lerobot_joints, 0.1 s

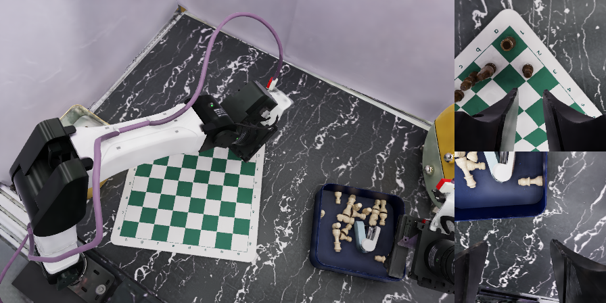R joints 7 100 88 -61 -4 -9, 355 -253 157, 31 10 -95, 31 -95 0, 69. L joints -24 115 88 -33 -3 -7, 431 124 82, 50 -15 -85, -26 -96 2, 27. Camera 143 -8 768, 33 22 -92, 54 -84 -1
{"right_j1.pos": 7.2, "right_j2.pos": 99.6, "right_j3.pos": 87.8, "right_j4.pos": -60.6, "right_j5.pos": -4.1, "right_j6.pos": -8.9, "right_grip.pos": 75, "left_j1.pos": -23.9, "left_j2.pos": 115.3, "left_j3.pos": 88.3, "left_j4.pos": -32.7, "left_j5.pos": -3.4, "left_j6.pos": -7.3, "left_grip.pos": 29}

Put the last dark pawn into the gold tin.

{"right_j1.pos": 7.2, "right_j2.pos": 99.6, "right_j3.pos": 87.8, "right_j4.pos": -60.6, "right_j5.pos": -4.1, "right_j6.pos": -8.9, "right_grip.pos": 75, "left_j1.pos": -24.5, "left_j2.pos": 115.8, "left_j3.pos": 87.7, "left_j4.pos": -30.2, "left_j5.pos": -6.5, "left_j6.pos": -9.2, "left_grip.pos": 29}
